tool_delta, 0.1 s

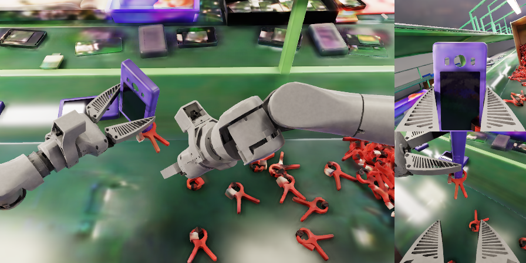R -37 642 469, -34 84 42, 80 3 60, 86. L -153 564 595, 69 0 72, 69 29 -66, 109. Camera 813, 0 75 67, 100 0 0

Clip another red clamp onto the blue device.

R480493504498497505502 L500500500500500500460
